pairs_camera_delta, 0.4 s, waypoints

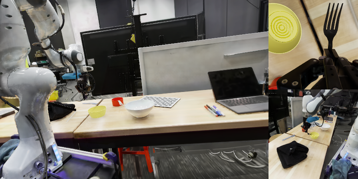R -338 50 1071, 12 97 23, -88 0 47, 8. Camera 367, -12 -97 -23

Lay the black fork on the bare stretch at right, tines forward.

position x=+0 y=+1 z=+3 rotation rx=+5.9 ry=+47.0 rz=+11.2 grip=-8
